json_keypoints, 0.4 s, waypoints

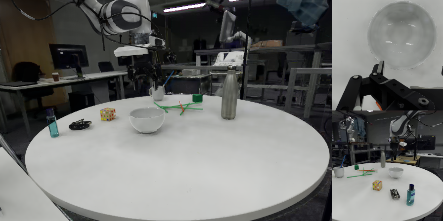R 595 -48 169, 3 -3 -100, -25 97 -3, 87. Camera 65 -584 300, 74 61 -28, 63 -78 -3
{"arm": {"points": [592.3, -44.6, 288.5, 608.6, -99.9, 170.5, 582.3, 3.7, 166.7]}}

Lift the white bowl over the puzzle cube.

{"arm": {"points": [605.3, -131.0, 273.3, 619.5, -182.6, 153.3, 591.3, -79.3, 153.3]}}
